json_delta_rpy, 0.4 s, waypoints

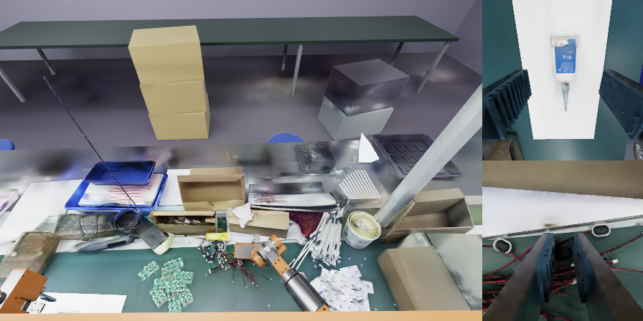R 455 -60 17, 50 -3 -87, -6 -100 0, 16. L 215 625 100, 0 -12 -99, -100 5 0, 61. Base. Camera 60 -1 954, 69 0 -73, -1 -100 0

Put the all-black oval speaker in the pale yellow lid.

{"right": {"position": {"x": 1.3, "y": 1.1, "z": 11.7}, "rotation": {"roll": -0.1, "pitch": -0.1, "yaw": 0.0}, "grip": 0.00}, "left": {"position": {"x": 0.1, "y": 0.0, "z": -0.1}, "rotation": {"roll": 0.0, "pitch": -0.1, "yaw": 0.0}, "grip": 0.70}, "base": {"forward": -0.1, "left": -0.3, "turn_left": 0.0}}
